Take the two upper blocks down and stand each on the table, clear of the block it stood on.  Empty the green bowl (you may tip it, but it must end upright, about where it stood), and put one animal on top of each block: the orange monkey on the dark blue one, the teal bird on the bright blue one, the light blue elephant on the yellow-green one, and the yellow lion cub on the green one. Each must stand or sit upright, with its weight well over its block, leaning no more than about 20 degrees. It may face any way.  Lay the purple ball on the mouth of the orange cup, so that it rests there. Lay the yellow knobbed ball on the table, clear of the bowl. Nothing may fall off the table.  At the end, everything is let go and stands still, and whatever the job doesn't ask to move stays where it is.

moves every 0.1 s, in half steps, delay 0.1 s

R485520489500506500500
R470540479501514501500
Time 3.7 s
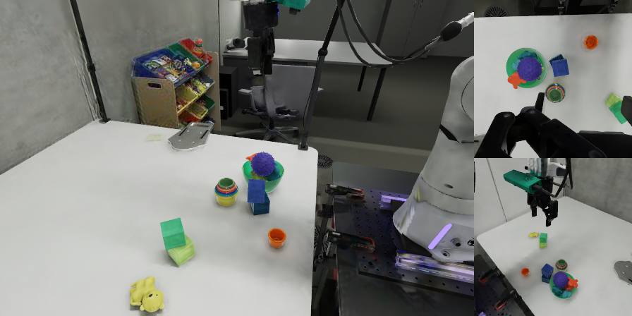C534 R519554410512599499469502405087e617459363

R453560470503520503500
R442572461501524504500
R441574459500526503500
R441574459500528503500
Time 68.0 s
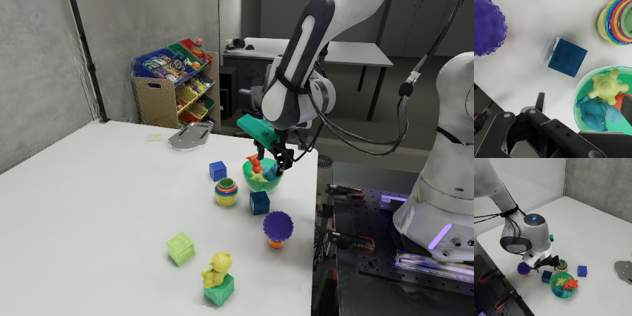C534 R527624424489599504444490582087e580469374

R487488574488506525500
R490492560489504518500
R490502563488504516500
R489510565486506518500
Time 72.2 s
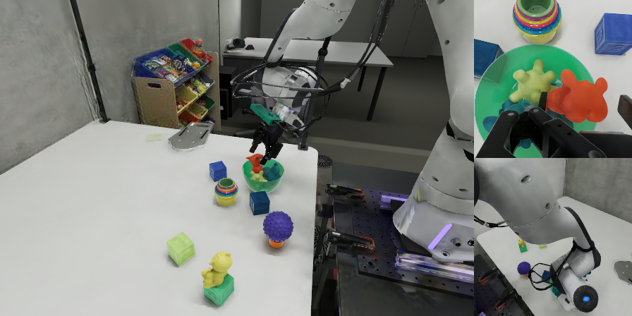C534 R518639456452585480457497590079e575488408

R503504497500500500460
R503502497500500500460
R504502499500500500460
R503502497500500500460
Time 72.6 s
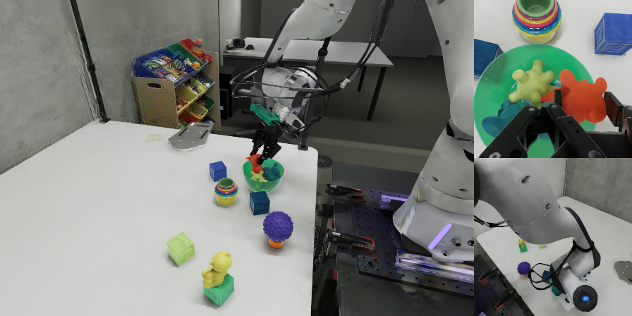C534 R518640456452585480457497590052e575488408

R501484499500500500460
R500466500500500500460
R500428500
R500392500
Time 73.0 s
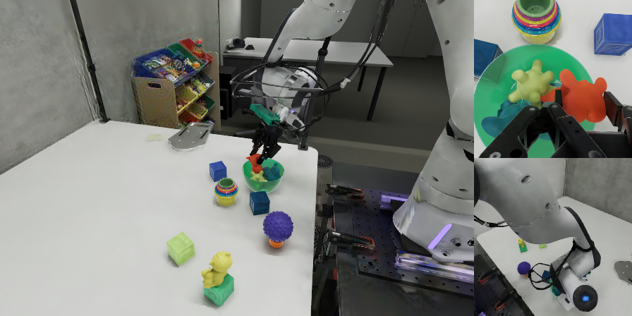C534 R518638457452585481457496590052e576487407

R504400496
R509424486
R514454477493500498490
R517476474492500497490
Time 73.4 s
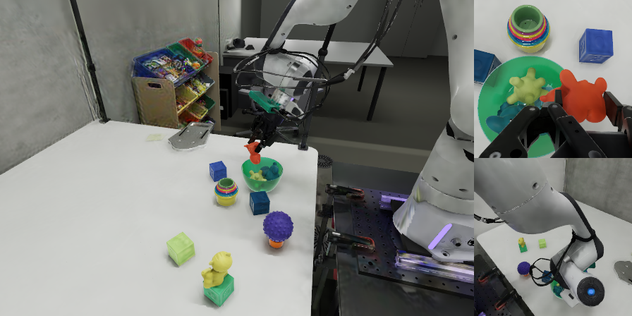C534 R516628459450585483457493590052e579482404

R515486475490500495490
R514488477492500494490
R509484483494500497490
R503484489
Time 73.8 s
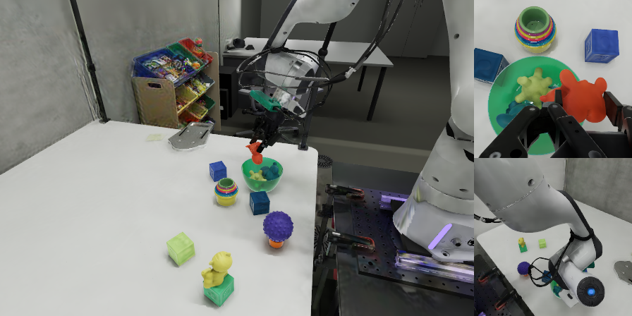C534 R518627457452586480457497590052e580481403

R503488494
R501494499
hold
R500504503
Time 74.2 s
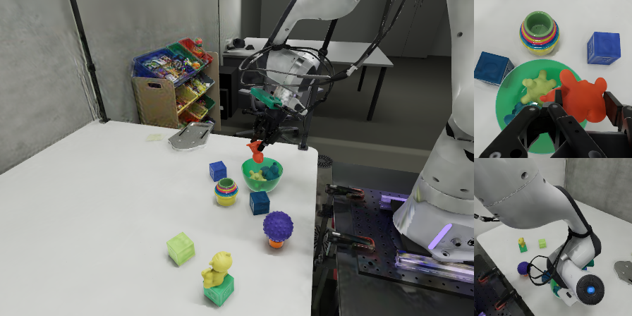C534 R518625456452585480457497590052e581480401

R499504501
R499504501
R499504501
R499504501
R499504501
R499504501
R499504501
R488500478504490496490
R477496454509480492490
R463490430513470488490
R460484418518468487490
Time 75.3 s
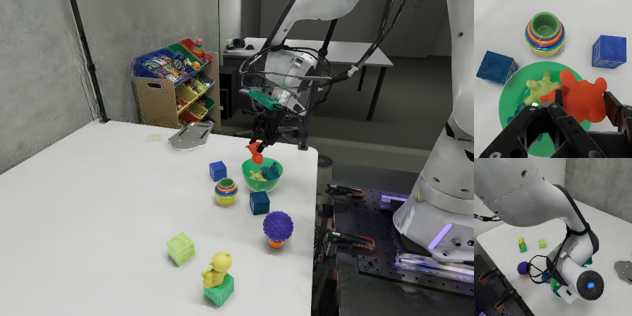C534 R515626449458588477447496585052e579479398

R465478426519472488490
R469476425519472488490
R472474425519472488490
R477478437517474489490
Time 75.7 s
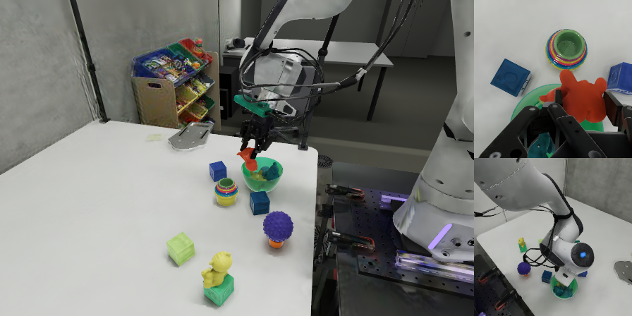C534 R509624437467592478433494574052e576477392

R475480431517474489490
R472482428519472488490
R476484435517474489490
R472484431519472491490
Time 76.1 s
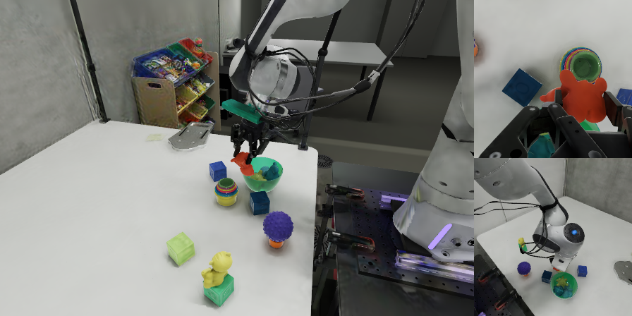C534 R504623427476595480423494564052e575475386

R470484429519470491490
R474486439517474492490
R472488437519474491490
R469488434519472491490
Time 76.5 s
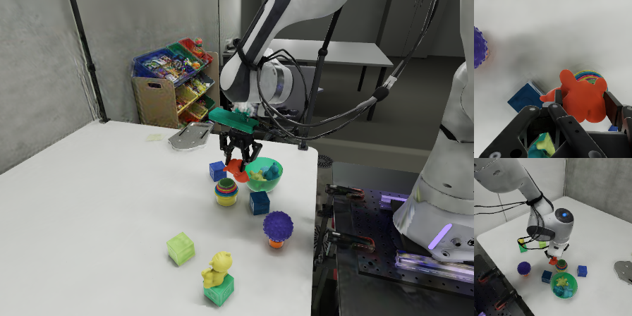C534 R499622416484597484414494550052e573474380

R473490441517474492490
R469490436517474492490
R465490435517472492490
R466490442519474494490
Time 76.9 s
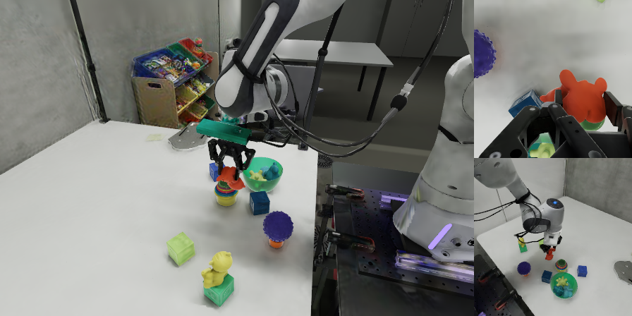C534 R495622405493599490407497536052e571474373

R459490435520474495490
R455492433520474495490
R452492433521476497490
R448496431524478497490
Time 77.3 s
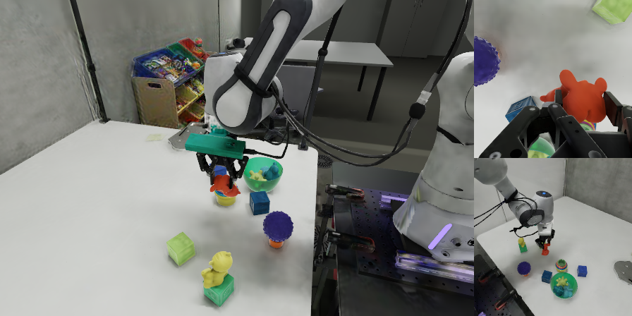C534 R490621393497600499402498521052e570474366

R446498430527478497490
R445502428528478498490
R442506425530480500490
R441506427532482503490
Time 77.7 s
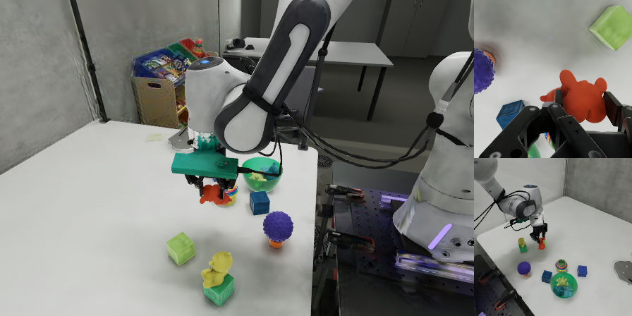C534 R484620379498599514400497508052e568476355

R441506430532484503490
R441510430534484504490
R441514430534486504490
R443516435534486504490
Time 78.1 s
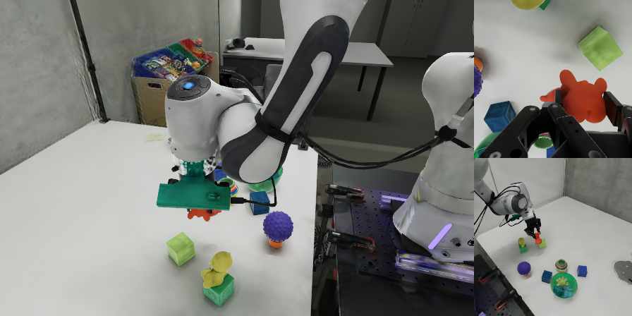C534 R478621368494596528400494500052e567479345

R440524435535486506490
R440532435538484506490
R442534439535484506490
R442546439537484504490
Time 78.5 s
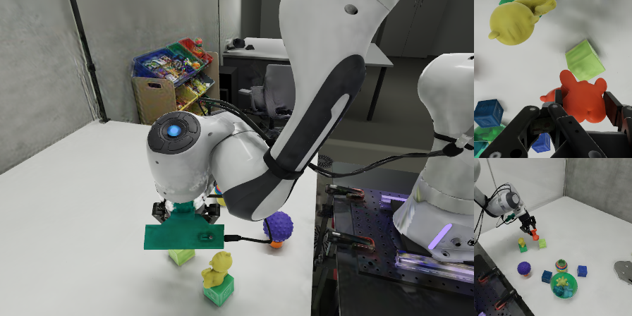C534 R473624357490590542401493491052e565486332

R440552441537484504490
R441554445535484506490
R443562444535484506490
R443566444536482507490
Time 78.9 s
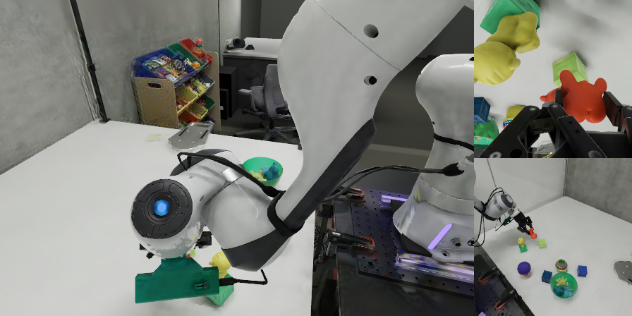C534 R468631348485582555402493483052e563497319

R443568444536482507490
R444574442535482506490
R447574448532484506490
R450570454529486506490
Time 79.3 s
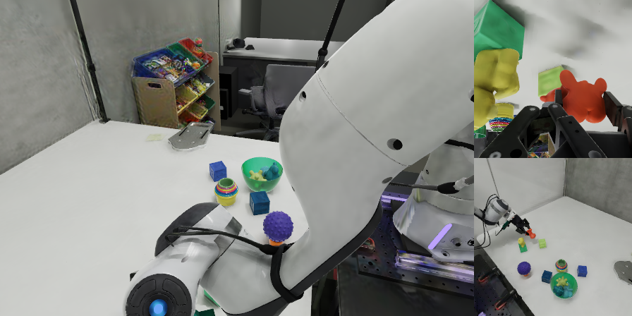C534 R464640340478572566404494474052e562511309

R456558464524488505490
R464552476517492504490
R472546485510494502490
R478542491506496500490
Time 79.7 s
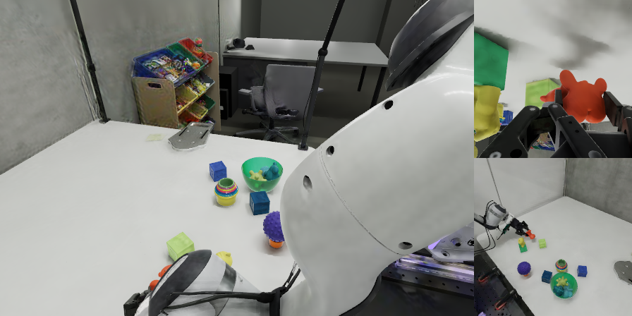C534 R460648336474565572405495470052e562522304

R482536492
R485534492
R488534492
R490534493
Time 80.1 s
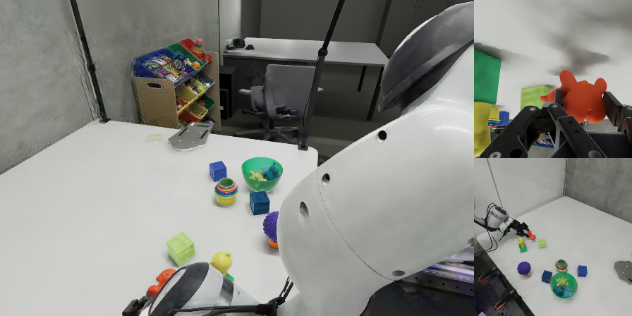C534 R459651336473563573405495469052e561527303

R490536493
R493534493500500497490
R495530491
R496526490
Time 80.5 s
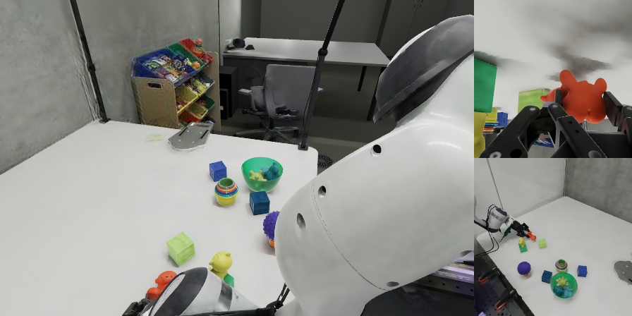C534 R458653336472562573405495468052e561529303

R498522491
R498520491
R498518491
R499518493
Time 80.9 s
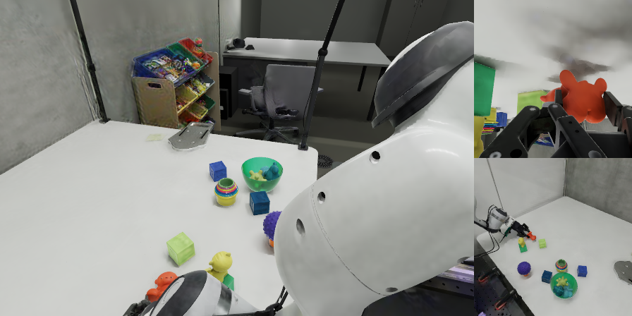C534 R458654335472562573405495468052e560531303

R499518493
R500516494
R502510496
R501504499
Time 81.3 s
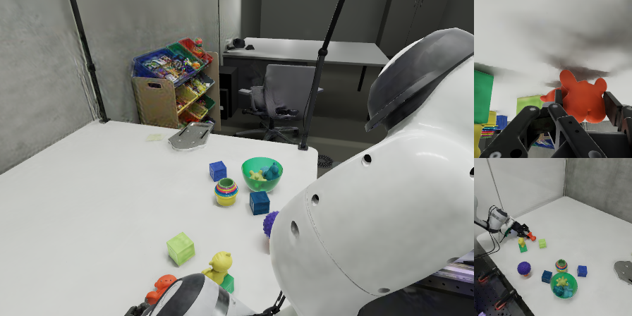C534 R458656335473563573405495469052e560532304

hold
hold
hold
R501498499499498499536
